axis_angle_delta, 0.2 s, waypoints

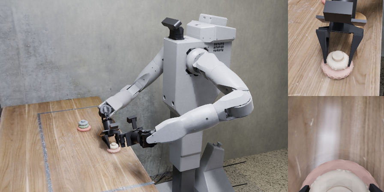R 559 167 30, -3 67 -74, 100 5 0, 51. L 537 318 157, 20 -92 -34, -98 -21 0, 89. Base. Camera 1016 1689 903, -36 -87 -34, -92 39 0

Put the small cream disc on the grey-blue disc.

right position: -0.3 -0.3 1.2; rotation: -0.76 0.65 0.02 0.8; gripper: 1.0
left position: 0.0 -0.1 0.1; rotation: -0.63 -0.63 -0.45 0.1; gripper: 9.0
base: -0.1 0.0 0.0
